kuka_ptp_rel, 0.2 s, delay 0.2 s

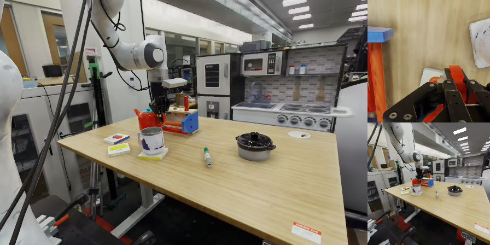R joints 16 23 -3 -111 2 134 -82, 603 136 124, -2 -1 -100, -100 -4 2, 13. Camera -20 -415 348, 79 55 -29, 55 -83 -6

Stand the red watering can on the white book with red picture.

PTP_REL {A1 0.07, A2 0.96, A3 0.08, A4 -0.09, A5 0.04, A6 1.06, A7 0.10}
GRIP(0.0)
